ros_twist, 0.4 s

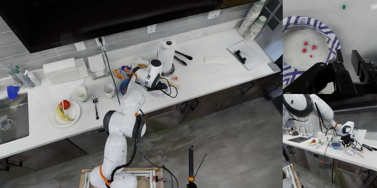R 671 -241 84, 2 2 -100, -13 99 2, 21. Camera -52 -147 1360, 47 -1 -88, -1 -100 0

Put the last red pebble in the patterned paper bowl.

twist: {linear: {x: -0.089, y: 0.100, z: -0.012}, angular: {x: -0.01, y: 0.02, z: 0.35}}
gripper: {position: 0.021}
